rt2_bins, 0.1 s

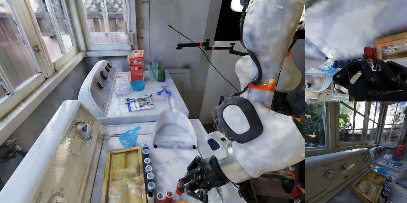R 327 408 71, 58 -5 -81, 4 100 -3, 23. Camera 385 679 558, 12 -83 -54, -99 -15 0

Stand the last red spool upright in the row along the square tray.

0 129 128 127 128 128 128 255
